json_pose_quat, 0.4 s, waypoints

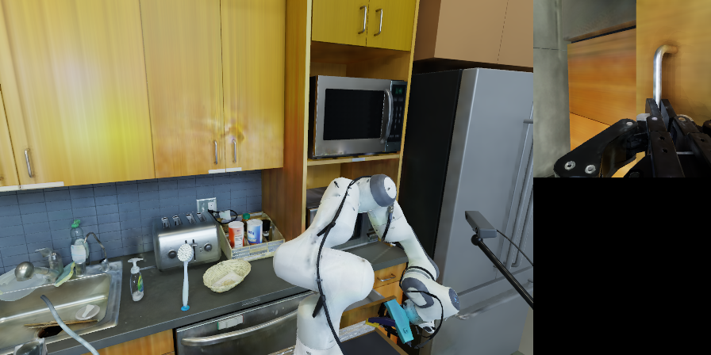R 182 -434 51, 68 22 -70, 72 -4 69, 8. Camera -545 410 899, 88 -42 -23, -43 -90 0
{"arm": {"position": [0.182, -0.434, 0.051], "rotation": [0.183, 0.636, 0.667, 0.342], "gripper": 0.008}}

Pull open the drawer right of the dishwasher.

{"arm": {"position": [0.135, -0.432, 0.046], "rotation": [0.161, 0.645, 0.681, 0.307], "gripper": 0.000}}
